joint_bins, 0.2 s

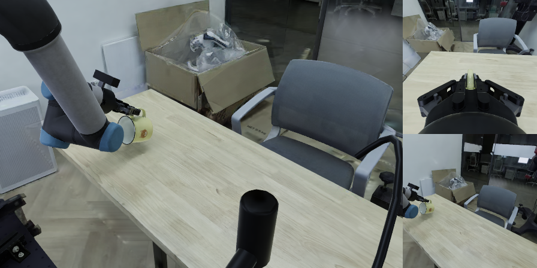R joints -157 -46 115 -210 -108 13, 610 321 143, 81 1 -58, 2 -100 1, 15. Camera 37 -528 689, 61 58 -54, 69 -73 0

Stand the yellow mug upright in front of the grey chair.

128 128 128 128 128 128 0
